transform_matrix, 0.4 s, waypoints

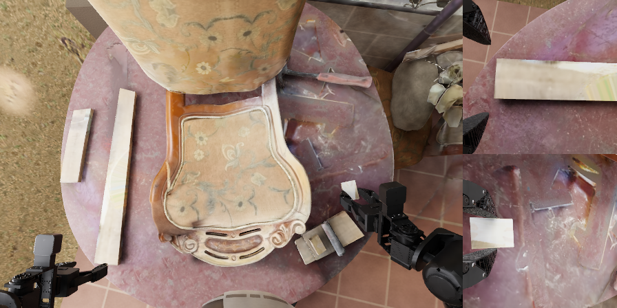R 327 -331 69, 51 9 -86, 16 -99 0, 44. L 102 482 101, 8 0 -100, -3 -100 -1, 92. Camera 302 5 890, 18 6 -98, 1 -100 -6
right matrix: 0.846 0.160 0.508 0.327 0.135 -0.987 0.086 -0.331 0.516 -0.004 -0.857 0.069; gripper: 0.044
left matrix: 0.997 -0.027 0.077 0.102 -0.028 -1.000 0.005 0.482 0.077 -0.007 -0.997 0.101; gripper: 0.092

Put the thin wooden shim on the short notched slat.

right matrix: 0.799 0.373 0.471 0.243 0.325 -0.928 0.182 -0.335 0.505 0.008 -0.863 0.071; gripper: 0.000
left matrix: 0.997 -0.026 0.076 0.102 -0.027 -1.000 0.004 0.482 0.075 -0.006 -0.997 0.101
